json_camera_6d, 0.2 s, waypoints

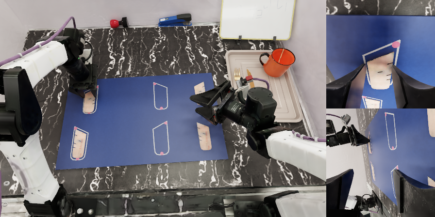R 114 -17 673, -66 -45 61, 36 53 77, 68. L -280 -59 793, 0 31 95, 100 -7 2, 39. Camera 702, -1 -44 -90
{"right": {"position": [0.114, -0.017, 0.673], "rotation": [0.664, -0.724, 0.188, 0.357, 0.526, 0.772], "gripper": 0.068}, "left": {"position": [-0.280, -0.059, 0.793], "rotation": [-0.075, -0.949, 0.306, 0.997, -0.071, 0.023], "gripper": 0.039}}

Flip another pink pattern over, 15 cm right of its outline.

{"right": {"position": [0.081, -0.039, 0.647], "rotation": [0.699, -0.671, 0.248, 0.143, 0.471, 0.870], "gripper": 0.068}, "left": {"position": [-0.266, -0.072, 0.760], "rotation": [-0.086, -0.949, 0.303, 0.994, -0.104, -0.044], "gripper": 0.034}}
